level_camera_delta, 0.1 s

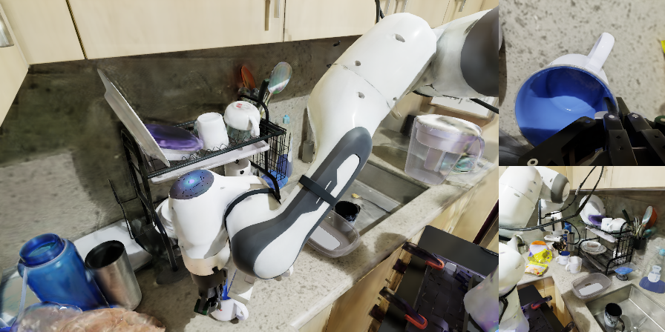R -81 559 332, 3 100 5, -29 5 -95, 6. Camera 791, -1 52 86, 100 1 0

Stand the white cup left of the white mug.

R497501495502499501495
